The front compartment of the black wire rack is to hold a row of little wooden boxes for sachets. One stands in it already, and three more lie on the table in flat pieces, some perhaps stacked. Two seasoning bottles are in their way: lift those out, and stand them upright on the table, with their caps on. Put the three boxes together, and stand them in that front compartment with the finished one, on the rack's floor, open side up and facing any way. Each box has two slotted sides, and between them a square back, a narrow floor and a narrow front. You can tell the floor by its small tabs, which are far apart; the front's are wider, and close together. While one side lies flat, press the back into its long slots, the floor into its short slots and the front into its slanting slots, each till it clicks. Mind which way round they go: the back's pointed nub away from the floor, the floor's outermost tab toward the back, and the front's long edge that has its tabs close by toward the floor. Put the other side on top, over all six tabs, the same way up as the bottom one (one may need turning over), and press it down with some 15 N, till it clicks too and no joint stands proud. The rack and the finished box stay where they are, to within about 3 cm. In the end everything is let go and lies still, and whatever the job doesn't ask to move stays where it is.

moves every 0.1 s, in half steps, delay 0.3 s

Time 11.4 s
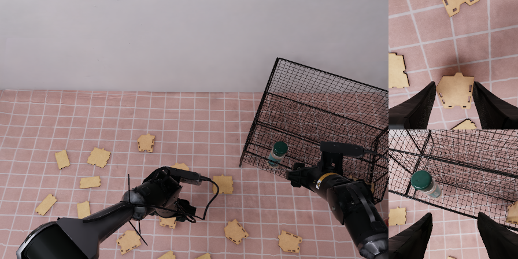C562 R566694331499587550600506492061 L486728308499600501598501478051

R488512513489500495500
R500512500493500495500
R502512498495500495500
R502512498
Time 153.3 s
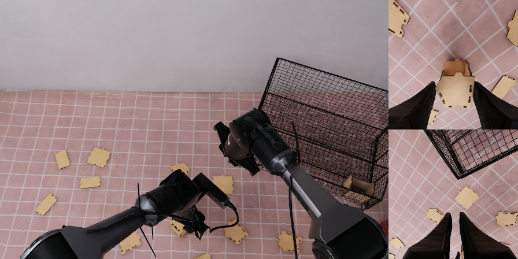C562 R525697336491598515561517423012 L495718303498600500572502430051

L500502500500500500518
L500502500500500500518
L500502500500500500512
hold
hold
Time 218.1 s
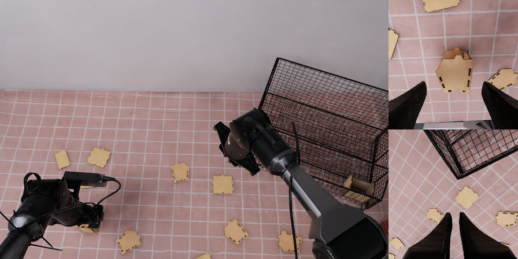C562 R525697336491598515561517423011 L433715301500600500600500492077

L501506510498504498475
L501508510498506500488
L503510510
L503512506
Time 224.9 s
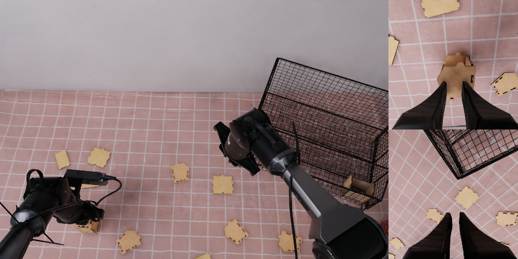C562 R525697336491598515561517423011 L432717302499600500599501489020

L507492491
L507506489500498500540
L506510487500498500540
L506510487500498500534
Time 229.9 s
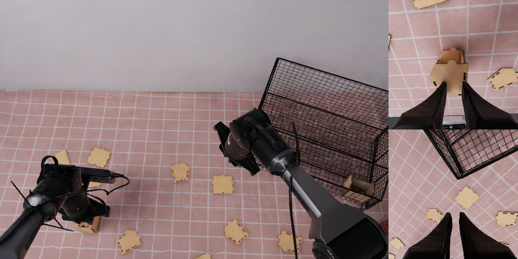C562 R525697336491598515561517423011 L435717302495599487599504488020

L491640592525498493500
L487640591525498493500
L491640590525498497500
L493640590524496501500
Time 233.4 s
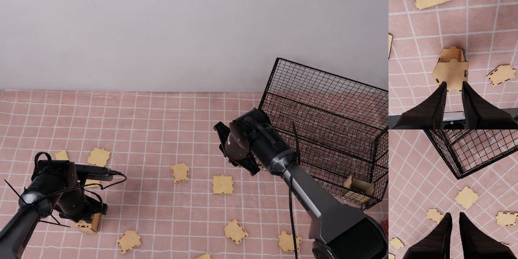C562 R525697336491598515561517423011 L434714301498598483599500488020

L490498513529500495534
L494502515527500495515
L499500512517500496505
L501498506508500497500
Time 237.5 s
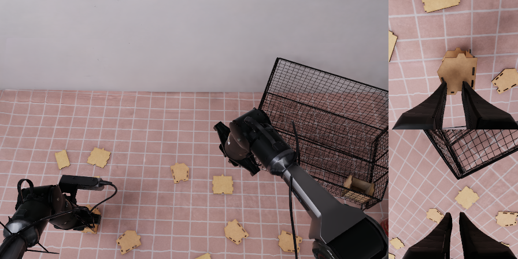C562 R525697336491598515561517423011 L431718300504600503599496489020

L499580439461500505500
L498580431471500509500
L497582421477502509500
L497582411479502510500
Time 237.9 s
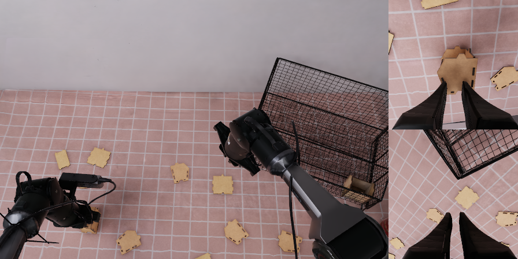C562 R525697336491598515561517423011 L431717300505600496599495490020

L497580411476502511500
L495580411470502514500
L497580411465500510500
L497580411463500504500
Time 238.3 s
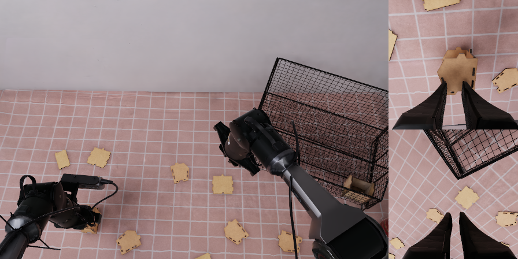C562 R525697336491598515561517423011 L431718300501600503599499490020

L498580413463500493500
L500580413461500485500
L501580426457500487500
L502578438455500490500
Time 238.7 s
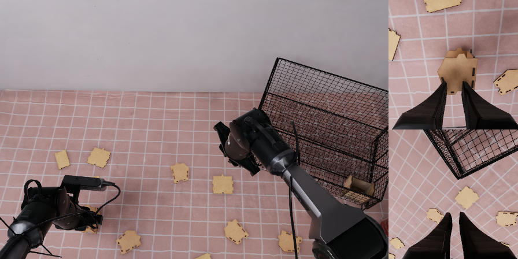C562 R525697336491598515561517423011 L431718300499600504599501490020

L501578446454500498500
L500578452457502503500
L499578445465500506500
L497578441473502509500
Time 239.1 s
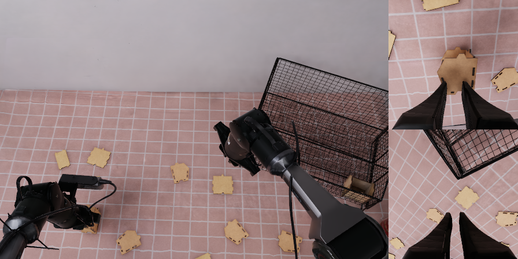C562 R525697336491598515561517423011 L431718300505600498599495490020

L498580437477502509500
L498578435477502509500
L498578435475502507500
L498578435473502505500
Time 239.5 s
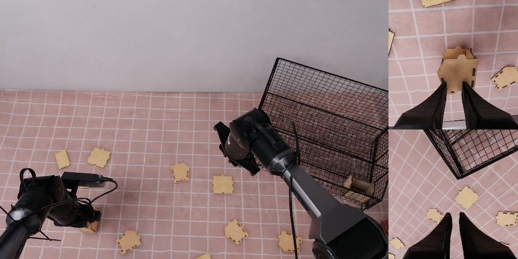C562 R525697336491598515561517423011 L431718300502600496599497490020

L498578435473502503500
L498578435471502503500
L496578435471502503500
L498578435471502503500
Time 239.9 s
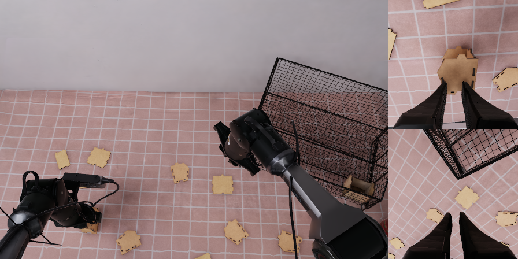C562 R525697336491598515561517423011 L431718300501600497599499490020

L498578435471502503500
L496578435471500505500
L496578435471502505500
L498578435471502503500
L498578435471500503500
L498578435471502503500
L498578435471502503500
L500500500500500500500
hold
L499506506
L500514498494500501500
L502504500
L502492502498502502500
L501480506500502502500
L501470508504502502500
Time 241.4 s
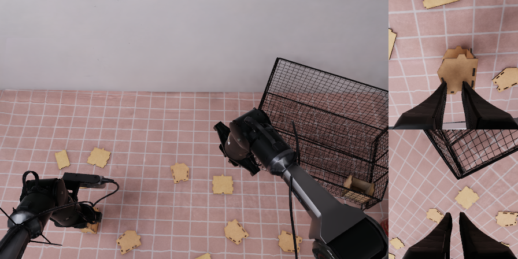C562 R525697336491598515561517423011 L431718300501600497599499490020

L505476513502502502540
L506488517502502502540
L506498519500500502534
L504504519498500502515
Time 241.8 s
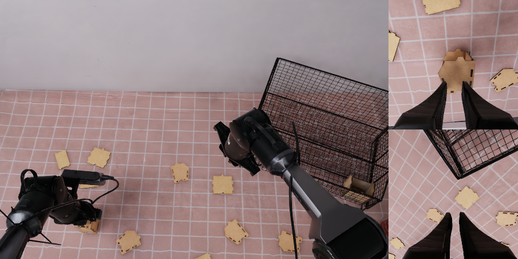C562 R525697336491598515561517423011 L432714302501600499599499490034

L503504512498500504505
L501504506
L500504502
L498504502
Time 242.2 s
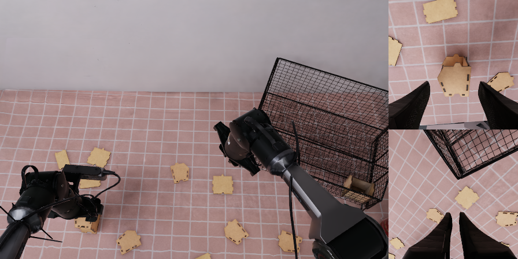C562 R525697336491598515561517423011 L433714305501600500599499490068

L496504502
L496504500
hold
hold
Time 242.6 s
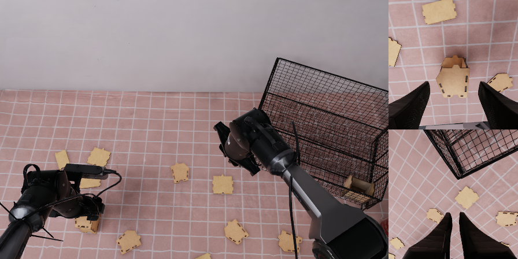C562 R525697336491598515561517423011 L433714305501600500599499490068

hold
hold
hold
L502502496500500498460
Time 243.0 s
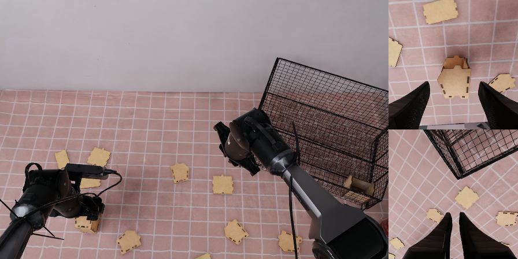C562 R525697336491598515561517423011 L433714305500600499599500489068

L503504492500500498460
L504508484500500498473
L503512476500500498492
L505510478
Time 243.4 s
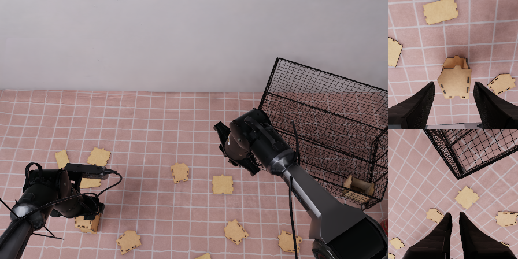C562 R525697336491598515561517423011 L433714305500600499599500489034

L506508483
L505506491
L505504495
L504504498
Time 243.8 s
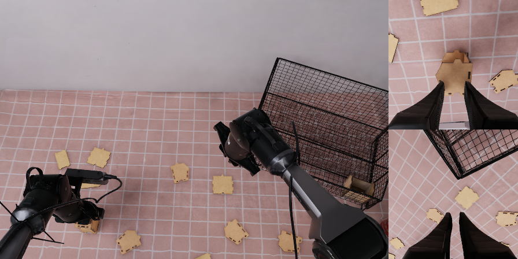C562 R525697336491598515561517423011 L433716301500600498599500489027

L504506498
L504508497
L504510497500502498500
L505514491498502498500
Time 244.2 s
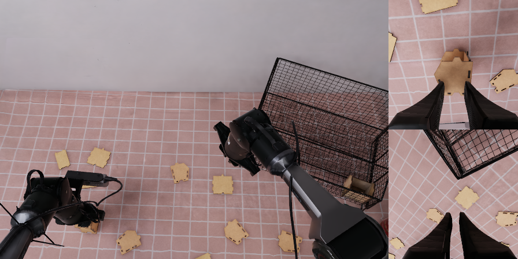C562 R525697336491598515561517423011 L433717301499600499599500489027

L504518484494500499500
L501534472488500499500
L501548460482500500500
L499564445476500499500
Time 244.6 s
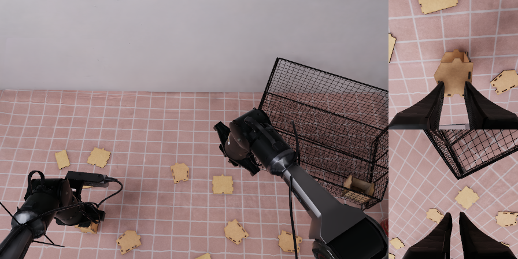C562 R525697336491598515561517423011 L433717301499600499599501489027

L499572439472498501500
L497576439469500504500
L497580439465500508500
L497578443465500510500
L495578445466500512500
L494578435473498509500
L491580422479498506500
L492580414480498500500
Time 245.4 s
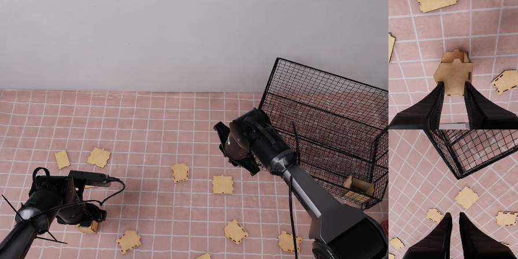C562 R525697336491598515561517423011 L433718301497600496599503488027

L493580407478498495500
L497580407471498486500
L501578409466496480500
L502578420462498483500
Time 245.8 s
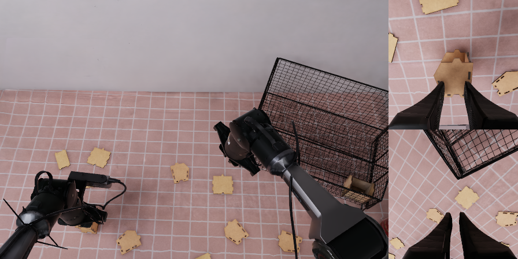C562 R525697336491598515561517423011 L433718301495600500599505489027

L500576430457498489500
L501576440456500497500
L500576450457500503500
L498576451464500512500
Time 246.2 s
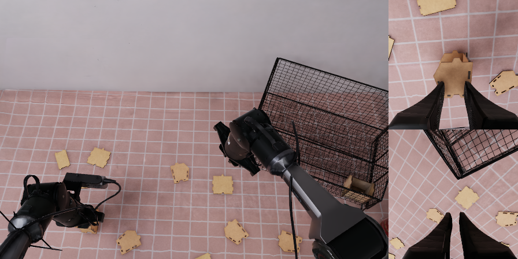C562 R525697336491598515561517423011 L433718301503600502599498489027

L496578453472500517500
L495578443478500513500
L494578435481500508500
L495580423484498500500
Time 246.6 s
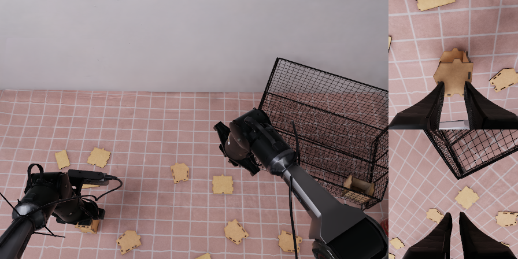C562 R525697336491598515561517423011 L433718301499600493599500489027

L496580413483498494500
L496578417477498489500
L499578421469498488500
L499562439471498490500
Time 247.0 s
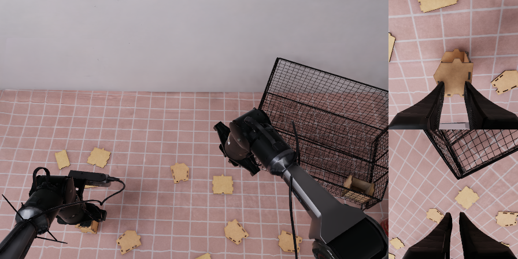C562 R525697336491598515561517423011 L433718301498600499599502489027

L501546456476500495500
L503512478490500501500
L504480502502500504500
L499476506
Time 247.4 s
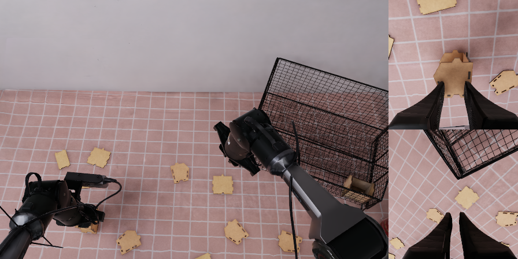C562 R525697336491598515561517423011 L433718301502600500599498489027

L497478506
L495482507500500500540
L495490507500500500540
L496496503500500500528
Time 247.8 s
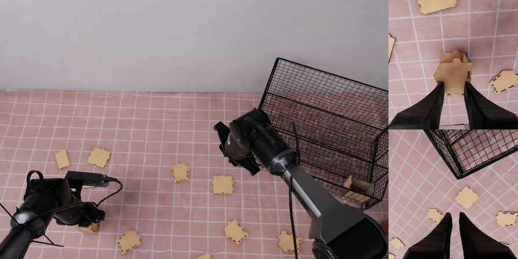C562 R525697336491598515561517423011 L433717302500600499599500489027

L496498500500500500508
L496500498
L496500498
L496500498
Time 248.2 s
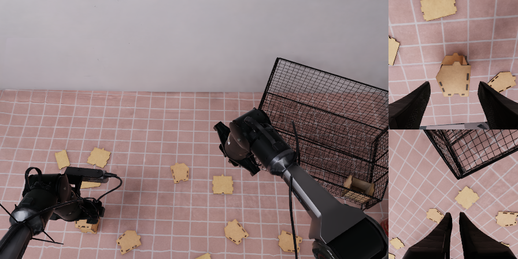C562 R525697336491598515561517423011 L433715303500600500599500489067

L496500498
L496500498
hold
hold
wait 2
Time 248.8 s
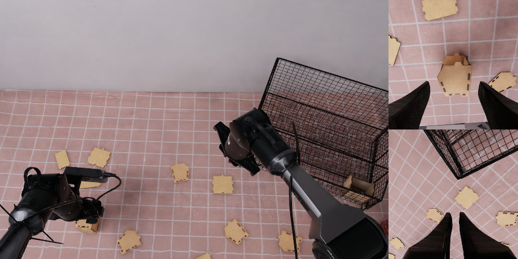C562 R525697336491598515561517423011 L432715303500600500599500489067

L501504506
L504508515
L506520517
L506528519504500500500
L504524515
L505520511
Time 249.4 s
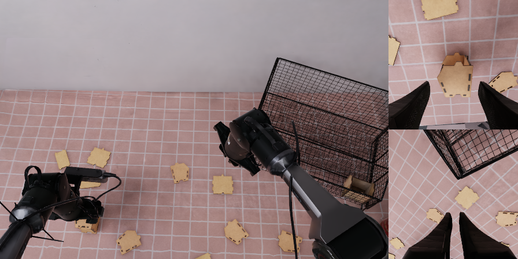C562 R525697336491598515561517423011 L432716303500600498599499489067

L503512504
L504508502
L504506502
L504506502
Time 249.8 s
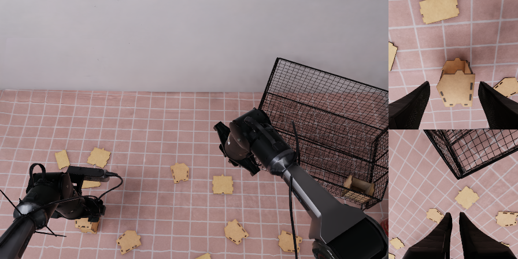C562 R525697336491598515561517423011 L432719305500600499599500489067

L504506502500500498473
L504504500500500498473
L504502500500500500485
L502502500500500500490
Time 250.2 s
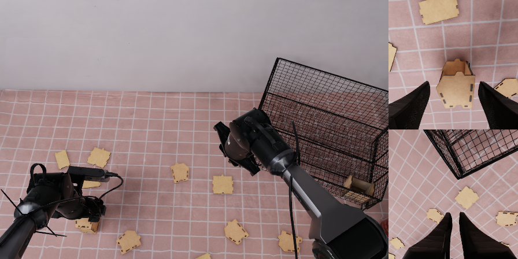C562 R525697336491598515561517423011 L433719305500600500599500489056

L502502500500500500490
L502502500500500500490
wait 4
L500490498
L498480498
L498472498
L498464498
L498466500
L496472502
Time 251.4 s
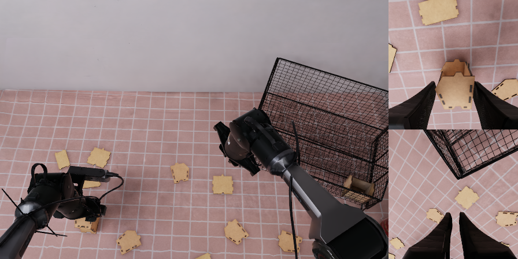C562 R525697336491598515561517423011 L433719305500600499599500488051

L496480502
L496482502
L496482503
L496482503
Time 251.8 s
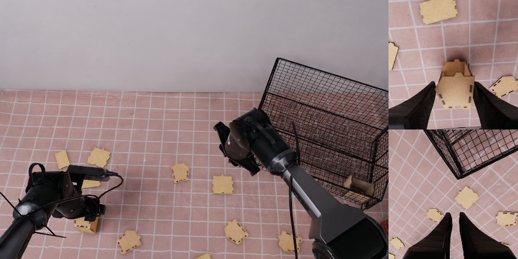C562 R525697336491598515561517423011 L433717305500600499599500488051

L498486502
L498492500
L498496500
hold
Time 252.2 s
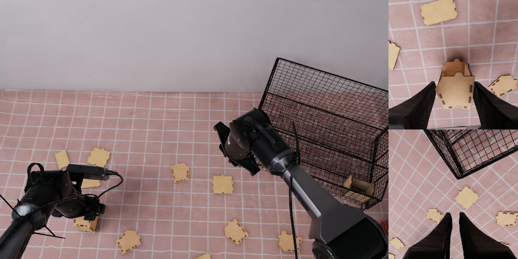C562 R525697336491598515561517423011 L433716305500600500599500488051

hold
hold
R491496491499482506509 L520486500512508497490
R480492479497464512509 L544474499525518495490
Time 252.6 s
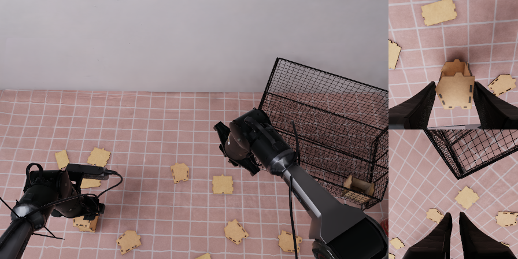C562 R525697336491598515561517423011 L433715305500600500599500488051

R464482463497432522505 L581458496541534491490
R448476449498410530500 L610448493554546484490
R439470442506396537500 L630436494561552477490
R435468442511392542500 L640430495562556473490
R435468442521394547500 L644426493558554471490
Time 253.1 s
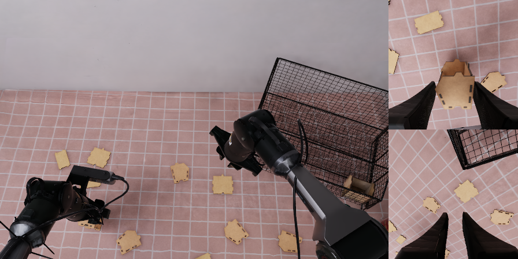C562 R521695332479597508580522444019 L442708304504598518596501474051

R435466442526396552500 L644424491552552468490
R437464440531402556500 L640426491546546467490
R435462442537406559500 L634428490540542469490
R445466451536424553500 L612438491532534472490
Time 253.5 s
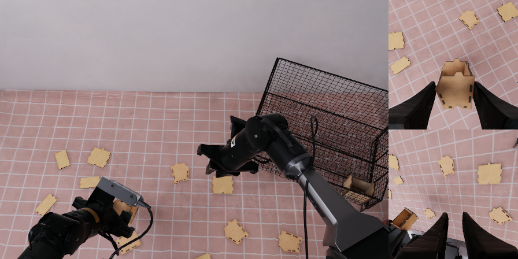C562 R511690322454589494589546499019 L465697303528586543583500445051

R454470460533442544500 L593446493525526477490
R474480479521468529500 L561462499516516484490
R487488490510486515500 L534476504509506489490
R494494497505496507500 L517492506505502495490
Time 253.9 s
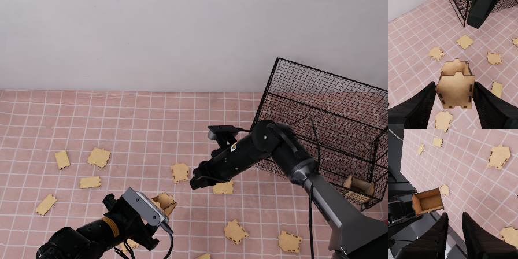C562 R502686314435574483562565544019 L483687301550572549569501428051

R498496500 L511496505
R498496500 L509498505
R498496500 L509498505
R498496502 L507498505
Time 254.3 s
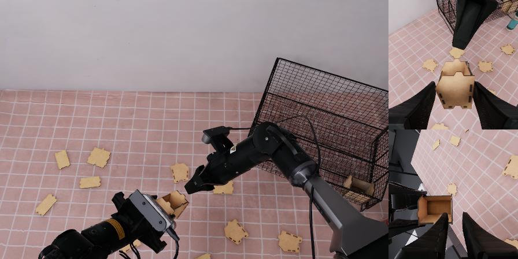C562 R500685312433571481555566551019 L486685300553568550568501426051

L506500503
hold
hold
hold
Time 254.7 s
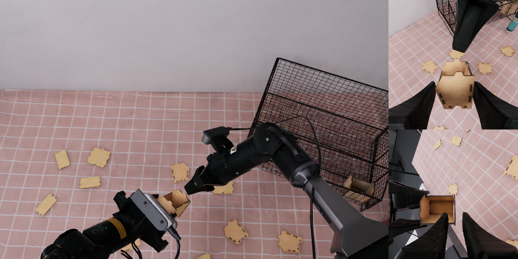C562 R500684312432571481555566551019 L487685301554567550568501426051

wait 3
R494506497
R486514496500500502500
R473526493500500504500
R461534489
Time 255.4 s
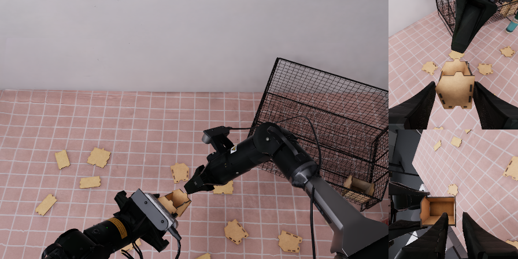C562 R500684312432571482555566551019 L487685301554567550568501426051

R459538487498500504500
R463540489
R477530493
R487522494
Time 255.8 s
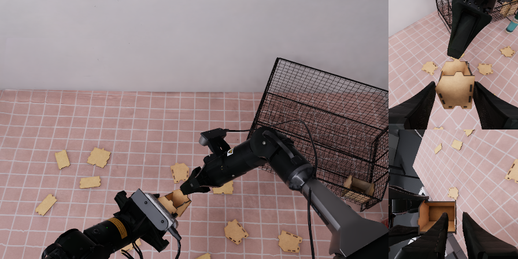C562 R497687312430569484554567551019 L487685301554567550568501426051

R493514493
R493514493
R493514493
R495514493
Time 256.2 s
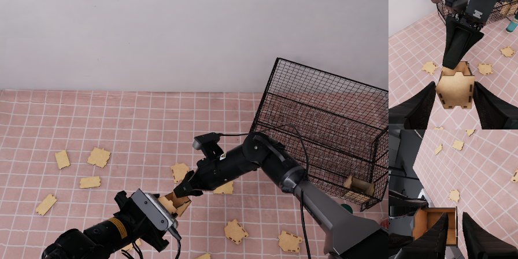C562 R494689312429568484554567551019 L487685301554567550568501426051

R497510496498498500480
R498508498500500500480
R498504498500500500493
R496500498
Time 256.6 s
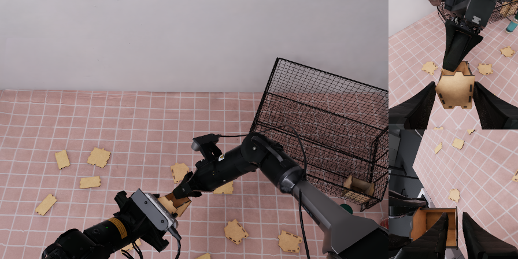C562 R493691311429569483553568551007 L487685301554567550568501426051

R496498498
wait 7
L500498500500500500520
L500498500500500500520
L500498500500500500514
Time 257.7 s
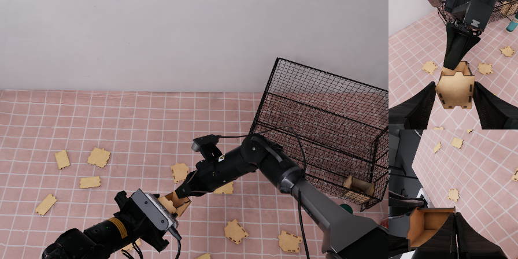C562 R493691311429569483554567551002 L487685301554567550568501426051

R507500509
R509500511
R509500509
R507500509
